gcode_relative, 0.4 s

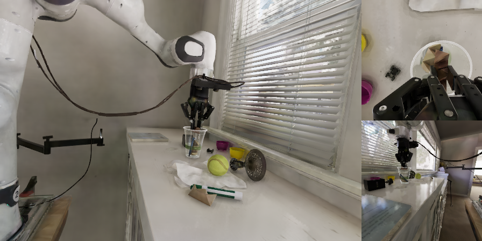R 585 138 118, -1 0 -100, -100 -3 1, 22. Camera 297 -595 224, 29 95 -11, 95 -28 9

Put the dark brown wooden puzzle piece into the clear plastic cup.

G91 G1 X0.2 Y-0.4 Z-0.7 A0.0 B0.0 C0.0 S0.4
